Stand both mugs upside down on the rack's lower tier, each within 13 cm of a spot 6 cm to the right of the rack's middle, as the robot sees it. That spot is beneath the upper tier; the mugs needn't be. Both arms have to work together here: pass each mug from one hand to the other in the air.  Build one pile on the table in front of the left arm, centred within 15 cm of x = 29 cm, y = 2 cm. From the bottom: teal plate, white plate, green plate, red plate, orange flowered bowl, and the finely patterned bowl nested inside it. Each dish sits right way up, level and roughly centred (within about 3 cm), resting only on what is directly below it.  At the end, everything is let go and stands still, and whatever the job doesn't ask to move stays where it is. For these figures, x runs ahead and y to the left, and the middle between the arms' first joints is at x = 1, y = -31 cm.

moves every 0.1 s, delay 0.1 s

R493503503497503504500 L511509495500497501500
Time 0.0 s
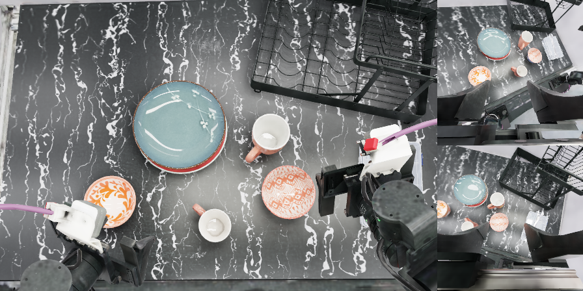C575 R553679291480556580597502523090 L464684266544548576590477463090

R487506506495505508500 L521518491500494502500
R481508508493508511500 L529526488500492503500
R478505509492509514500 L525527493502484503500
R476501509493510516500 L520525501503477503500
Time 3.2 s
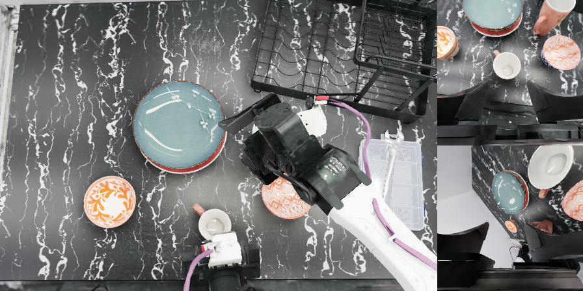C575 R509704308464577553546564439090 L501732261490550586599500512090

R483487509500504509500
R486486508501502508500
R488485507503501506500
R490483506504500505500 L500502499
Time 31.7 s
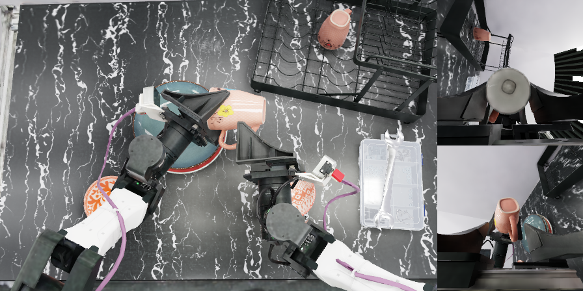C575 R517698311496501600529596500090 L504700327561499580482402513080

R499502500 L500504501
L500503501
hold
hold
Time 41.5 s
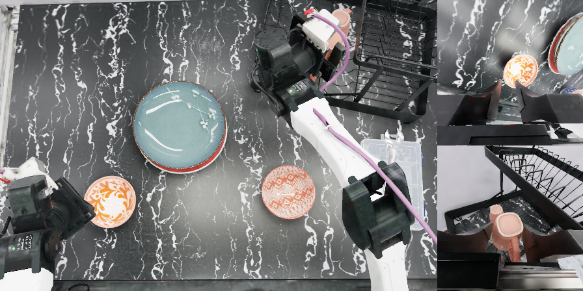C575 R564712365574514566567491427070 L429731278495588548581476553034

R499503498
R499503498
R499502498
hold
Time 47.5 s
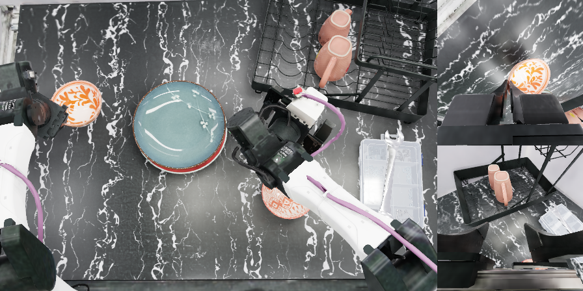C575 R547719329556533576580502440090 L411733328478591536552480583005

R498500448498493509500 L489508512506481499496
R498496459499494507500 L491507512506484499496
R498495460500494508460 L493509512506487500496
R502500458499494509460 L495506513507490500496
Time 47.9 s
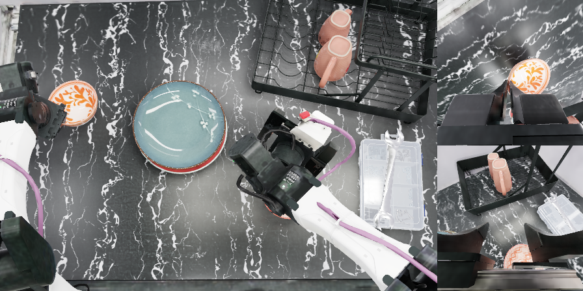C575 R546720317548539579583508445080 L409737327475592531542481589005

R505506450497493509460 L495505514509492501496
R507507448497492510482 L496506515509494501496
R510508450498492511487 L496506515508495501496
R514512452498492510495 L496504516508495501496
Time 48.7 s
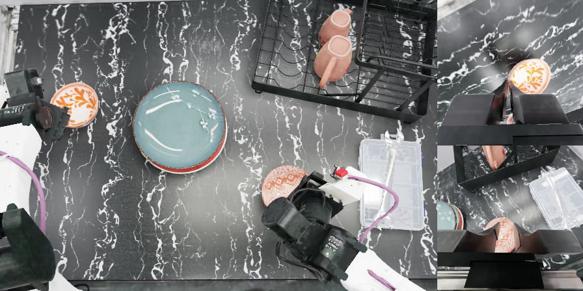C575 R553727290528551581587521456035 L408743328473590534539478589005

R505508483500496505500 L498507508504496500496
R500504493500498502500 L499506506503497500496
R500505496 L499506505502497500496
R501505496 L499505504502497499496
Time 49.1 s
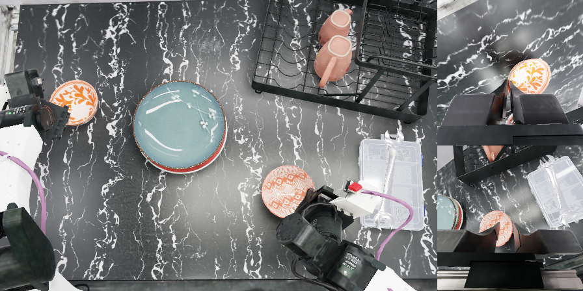C575 R554728287524553582587526458035 L408743330473589536538476589005

R501504496 L499505503501497499530
R502504496 L499505503501497499530
R501501498 L499504502501498500526
L499498503
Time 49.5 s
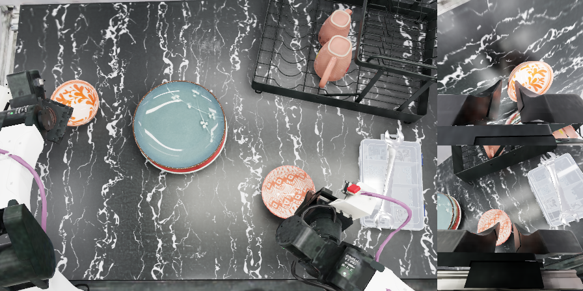C575 R554730285523553581588524459035 L408746329473590534536477590033

R500497501 L499493504
R500498501 L498492504
L499493502
L499493502
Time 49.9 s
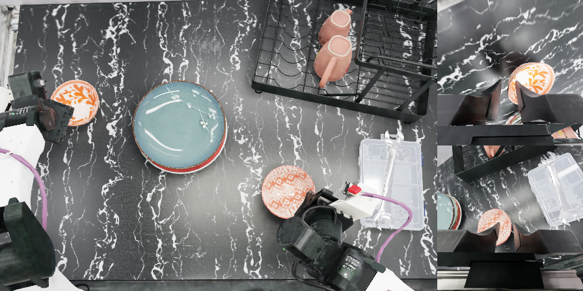C575 R554729285523553582588525459035 L408746330473590535536476590033

L499493501
L499481500
L499469500
L499458499
L499449499
L501451494501502501500
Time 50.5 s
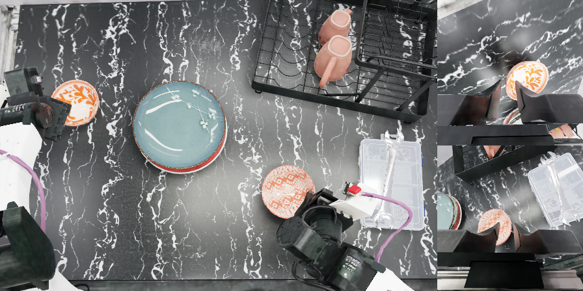C575 R554729285523553582588526459035 L408738331472589537536474590033

L503458488498503502500
L509473478496508506487
L514484472495513511487
L519494466495518515490
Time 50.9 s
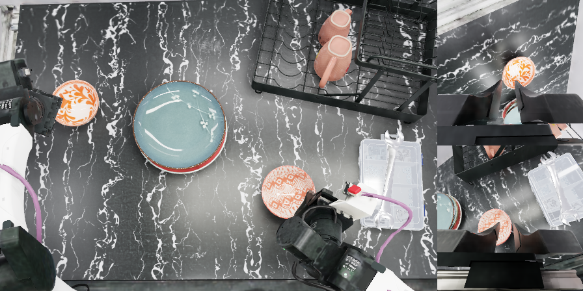C575 R554729285523553582588526459035 L407728328469587539538474589021

L525501463495522518500
L525504469496524520500
L522503474498524521500
L520502479499524522500
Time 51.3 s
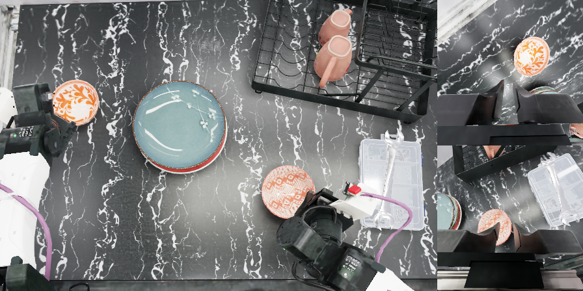C575 R554729286523553582588525459035 L416729316464584541558486580021

L519501481499523522500
L519501484499523522500
L519501487499523522500
L519502489499523523500
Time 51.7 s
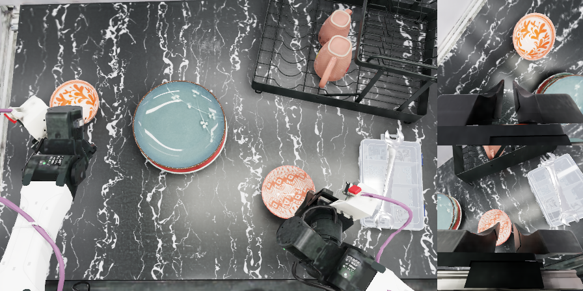C575 R554729286523553582587525459035 L423730309459577549576499565021

L520502490499523523500
L520502492499523523500
L520501493499522522500
L520501493500522522500
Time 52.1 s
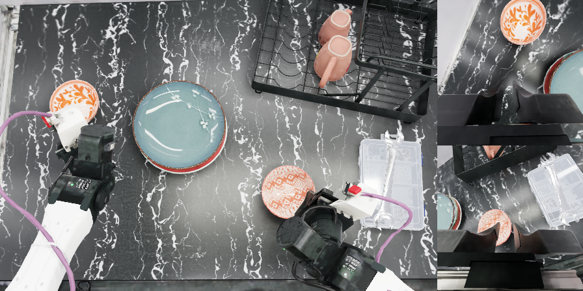C575 R554729286523553582587525459035 L431732305457570557587515547021

L520501493500522522500
L521501492499522523500
L521500493500521523500
L520500494500520522500
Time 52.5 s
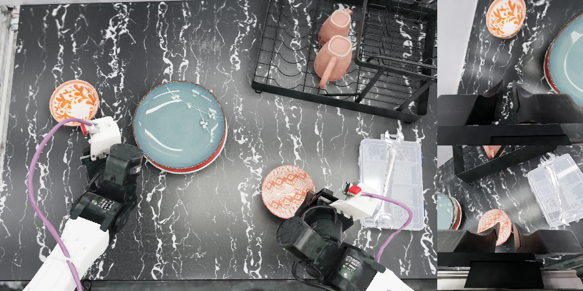C575 R554729286523553582587525459035 L438733302458562566591532527021

L516500494500518520500
L513498496500515517500
L508497499500510512500
L507497499500508510500
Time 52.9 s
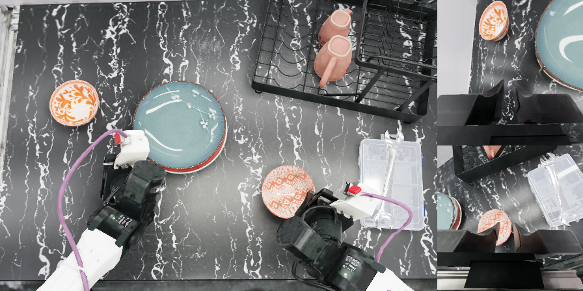C575 R554729286523553582587525459035 L443734300461556573588546512021

L507499498500508510500
L508502496499509510500
L510503495499509510500
L509501495499509510500
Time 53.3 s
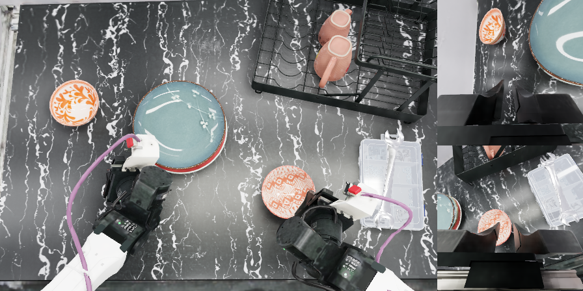C575 R554729286523553582587525459035 L445734299462554575585552506021

L508500496500508509500
L505500497500506507500
L502500499500504505500
L501500500500502504500
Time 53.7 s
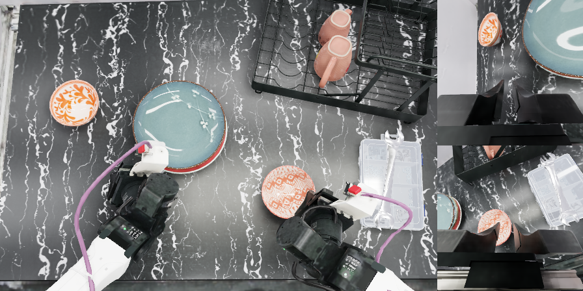C575 R554729286523553582587525459035 L447734299463552577583556502021

L502500499500502503500
L502501499499502502500
L501502499
hold
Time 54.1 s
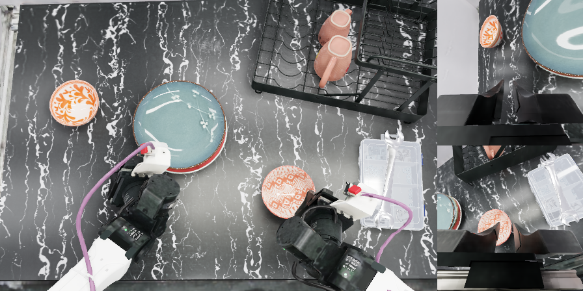C575 R554729286523553582587525459035 L447734299463551578582558501021

hold
hold
hold
L508503496499506505500
L516504493499512511500
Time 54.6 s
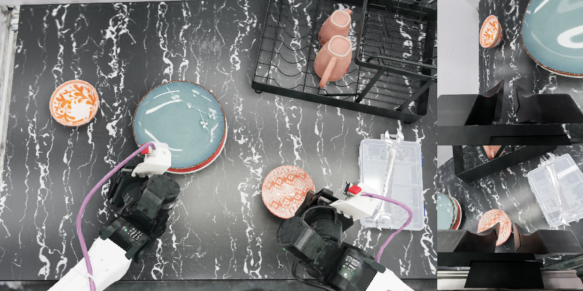C575 R554729286523553582587525459035 L447734298463551578581559500021

L522505490499517516500
L524504490499519518500
L522502492500518519500
L522502493500518520500
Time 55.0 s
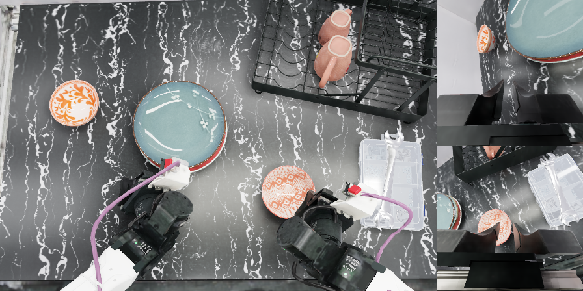C575 R554729286523552582587525459035 L455737294472548583570570483021

L522502495500519520500
L523502497500519521500
L523501500501519520500
L525501502501519520500
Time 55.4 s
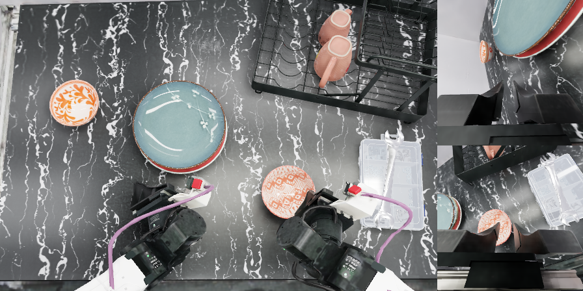C575 R554729286523552582587525459035 L462739292481544588550581470021

L526501505501520520500
L527500508501520520500
L526500510501519518500
L525501510500518516500
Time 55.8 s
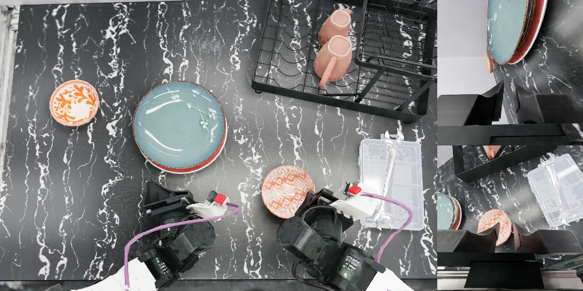C575 R554729286523552582587525459035 L469740293489541590527589463021

L524501509499517513500
L519501506499513508500
L518502505499512506500
L518502504499511505500
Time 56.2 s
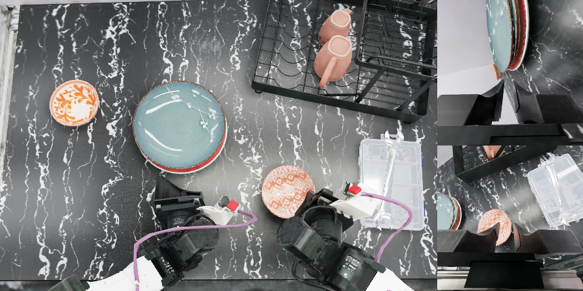C575 R554729286523552582587525459035 L473739295495540591512591461021

L518504504498511506500
L518505504498511506500
L518505504498511506500
L517504504499510505500
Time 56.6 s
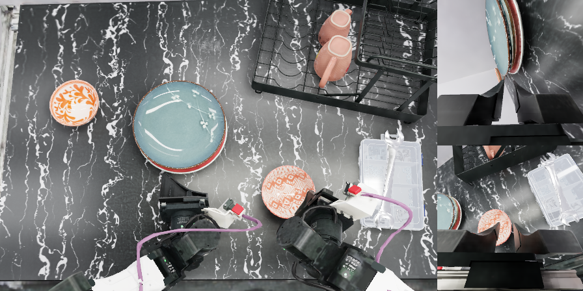C575 R554729286523552582587525459035 L475740295498541591502591459021

L515502503499508502500
L513501503499506500500
L511501502499504499500
L510501502499504498500
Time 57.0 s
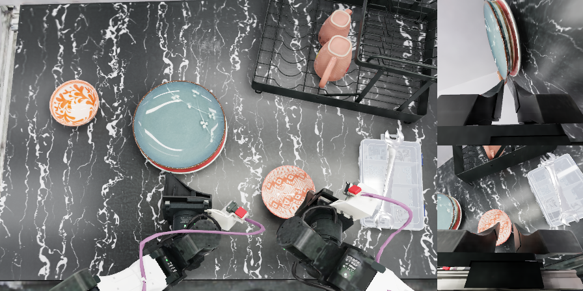C575 R554729286523552582587525459035 L476741296501541591497591459021

L509501501499503498500
L510501501499503498500
L508501501499503498500
L507500502
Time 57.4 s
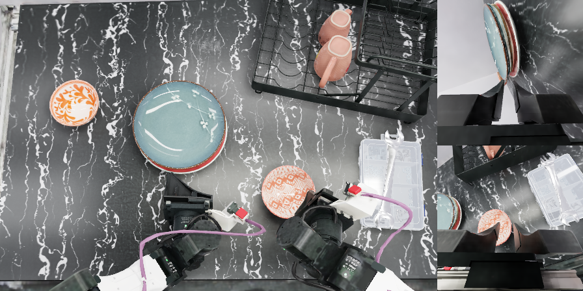C575 R554729286523552582587525459035 L478742295502542591496591458021

L505498502
L504497502
L502497502
L501498502
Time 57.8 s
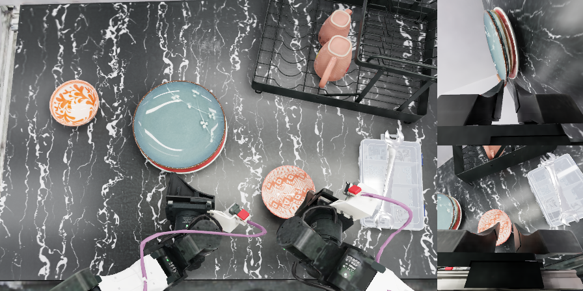C575 R554729286523552582587525459035 L479741296505543590497591458021

hold
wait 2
L500503508502499500500
L501506516504499500500
L501505518504499500500
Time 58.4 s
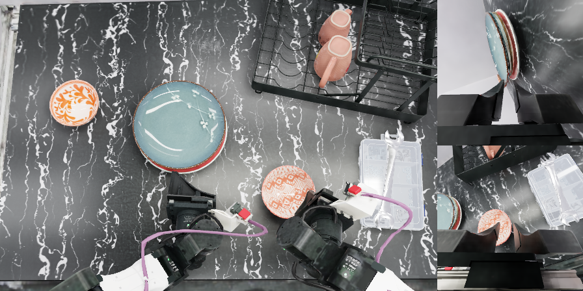C575 R554729286523552582587525459035 L480742297505542591497591458021

L499499516503499499500
L500491513503500498500
L501490511503500497500
L500493508
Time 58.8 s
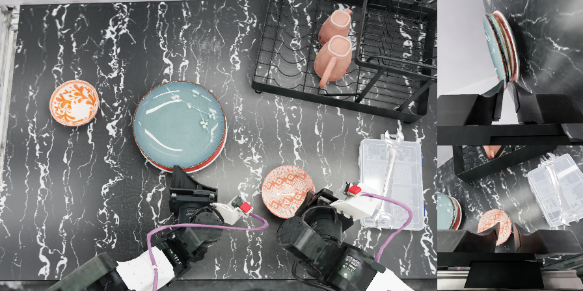C575 R554729286523552582587525459035 L480743301505540592496592460021

L498496505
L498497503
L497498502
L497498502500499500479
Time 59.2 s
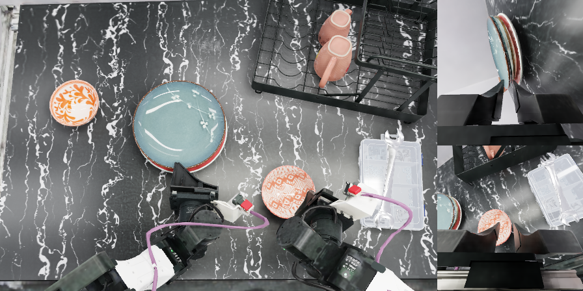C575 R554729286523552582587525459035 L481742301505539592497592461021

L497498502500499500479
L497498502500499500488
L498498502
L498498502
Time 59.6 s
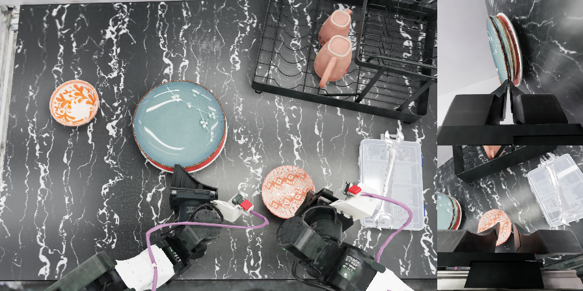C575 R554729286523552582587525459035 L480743302505540592497592460004

L498497501
L498497501
L499497501
L498492492496499500497
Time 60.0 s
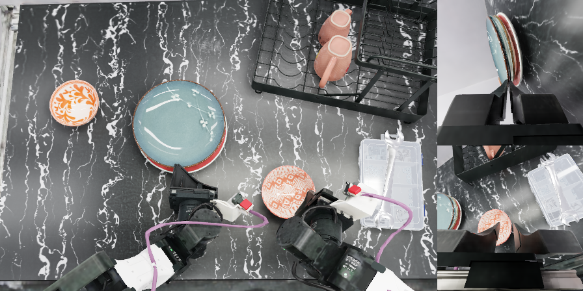C575 R554729286523552582587525459035 L480743302505540591497592460004

L498487483492499500497
L498483474488499500497
L499481469486499499497
L502487476490499499497
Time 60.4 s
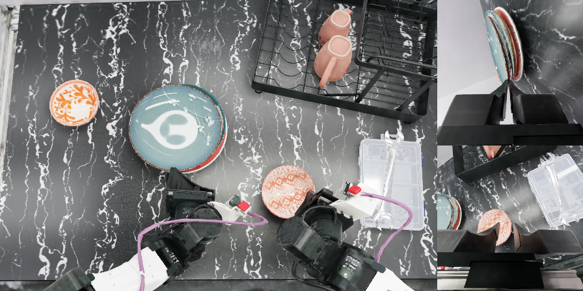C575 R554729286523552582587525459035 L479739297504549587495587451004

L502493484494499499496
L500498492498498499496
L500501495
L500501495500498499532
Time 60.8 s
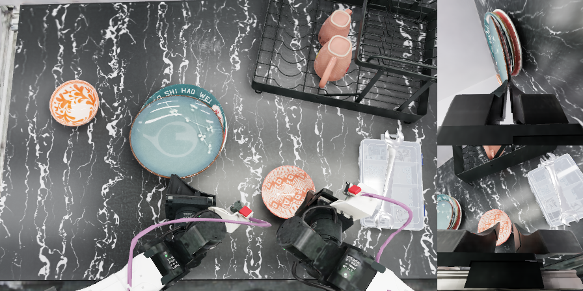C575 R554729286523552582587525459035 L479737294505553584496585447004

L500501495500498499532
L500501495500499500528
L501500496
L500501498
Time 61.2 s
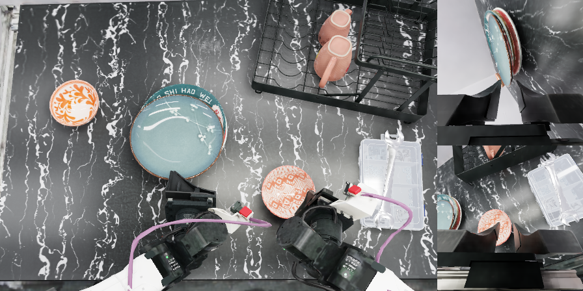C575 R554729286523552582587525459035 L479736293504553585497585447035

L500502499
L500502500
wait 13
L501504501501501500500
L501507502
L501508507
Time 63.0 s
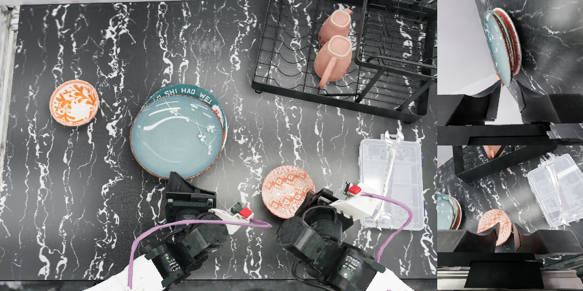C575 R554729286523552582587525459035 L480737293504553585497585447035

L500509510
L499508513
L498507515
L500505516
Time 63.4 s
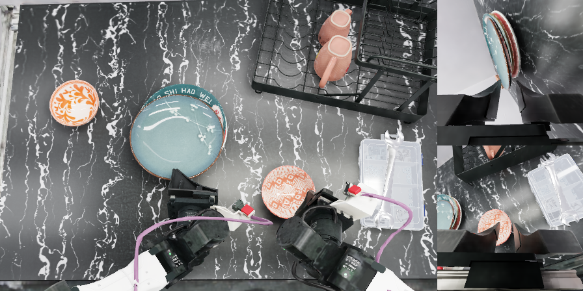C575 R554729286523552582587525459035 L480739296503553585496585447035

L502504517
L503501513
L504497510503501498500
L505495506503501497494
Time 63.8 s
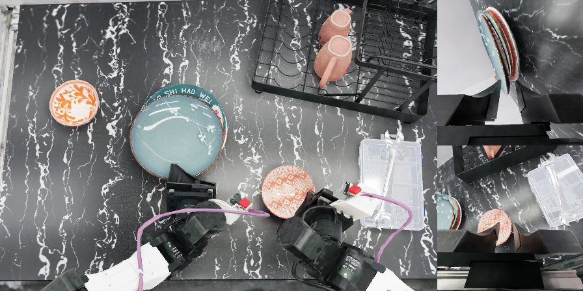C575 R554729286523552582587525459035 L479742299503554584494584446035

L505497504503501497494
L504498503502500498466
L503499503502500498470
L501499502501500499481
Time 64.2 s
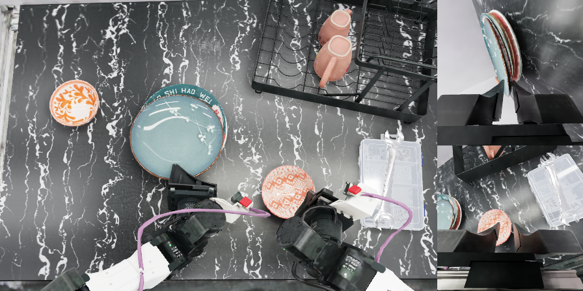C575 R554729286523552582587525459035 L480742300504553585495585447007

L501497503502500498494
L501497503502500498494
L501497502502500498494
L501497502
L502497502
L498487498506497496494
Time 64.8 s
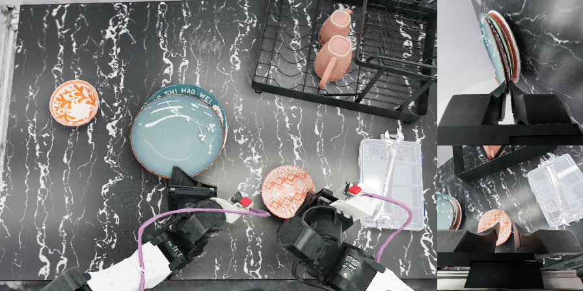C575 R554729286523552582587525459035 L480742300504553584496585447007

L495478495510494494494
L484463485510488495494
L473449477509483495494
L464444473508478496494
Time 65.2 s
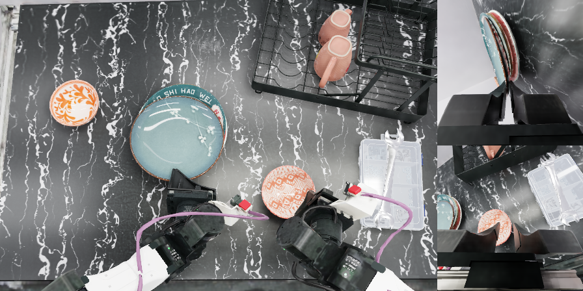C575 R554729286523552582587525459035 L479739296505553585498585447007

L455447472508473497494
L458460478506474500494
L457473475505474502494
L454480472505474503494
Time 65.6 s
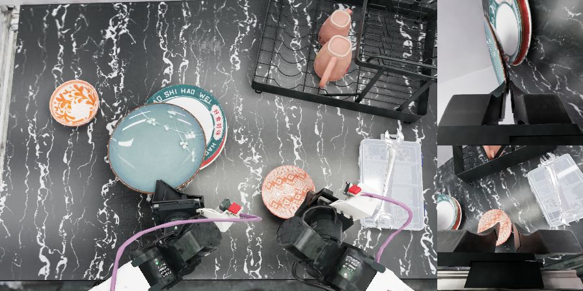C575 R554729286523552582587525459035 L471731289493553585510585448007

L457480473506476503494
L454478472508475503494
L453476472510474503494
L456475475511476504494
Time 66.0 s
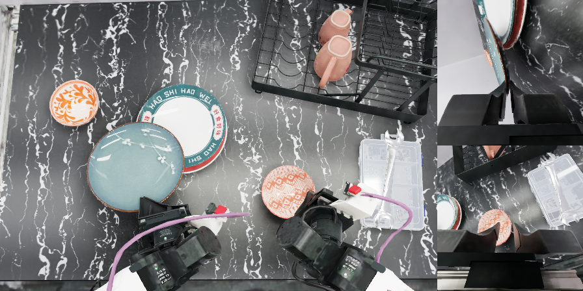C575 R554729286523552582587525459035 L462733280479558579520581445007

L456483477511477506494
L459490480512480508494
L464490485512484509494
L470495491512489511494
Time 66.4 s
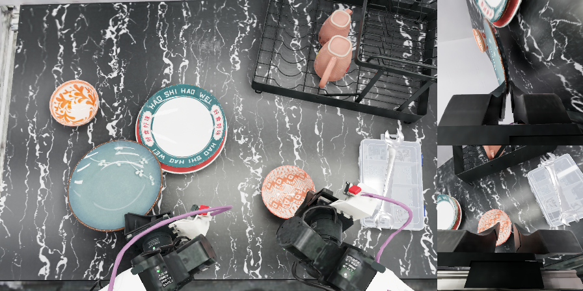C575 R554729286523552582587525459035 L455736274468560573533579449007

L473497495511493512494
L475498498511495514494
L479496500511496513494
L482492503512497512494
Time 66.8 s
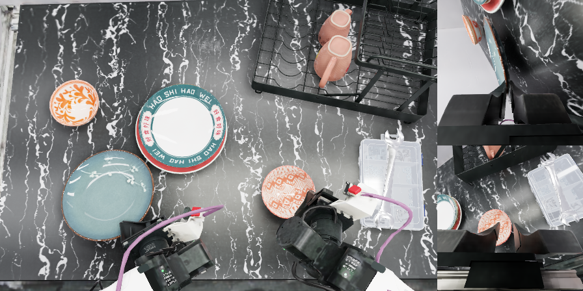C575 R554729286523552582587525459035 L452741271464561571536579450007

L484489504512498512494
L483487503512499513494
L482487503511499514494
L481487503511499514494
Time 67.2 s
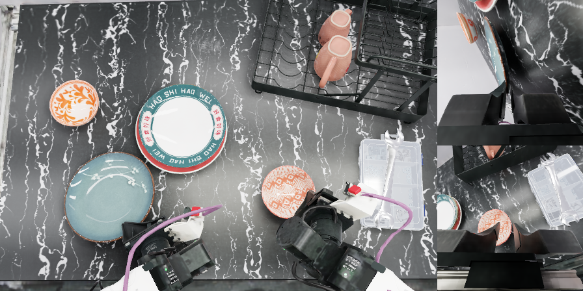C575 R554729286523552582587525459035 L452745271463560571538579453007

L482487502510499514494
L482486502509499513494
L483485501508499513494
L483484501508499512494
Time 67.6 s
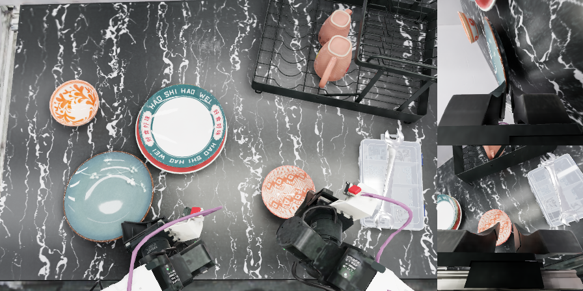C575 R554729286523552582587525459035 L452746272462558572537581454007

L483484501508500512494
L483484500508500512494
L483484500507500513494
L484483501507500512494
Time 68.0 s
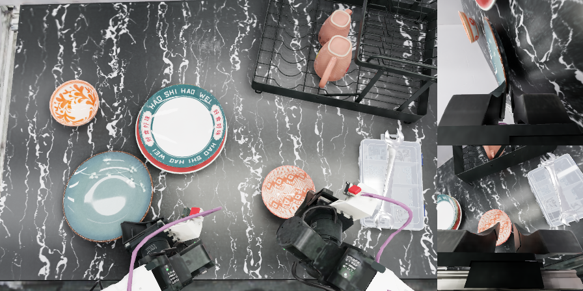C575 R554729286523552582587525459035 L451746271462557573537581455007

L486483502507500512494
L487483502507500511494
L489484503506500510494
L492486503505500508494
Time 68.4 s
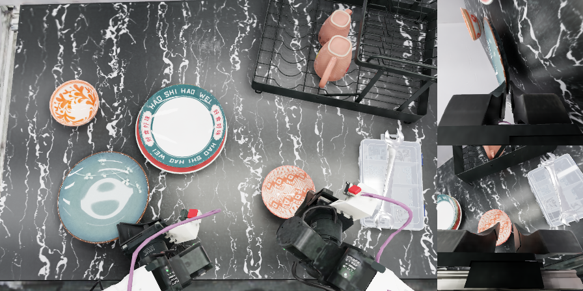C575 R554729286523552582587525459035 L449745271459554573533584457007

L495489504505500505494
L498492503504500503494
L500495503
L501498502
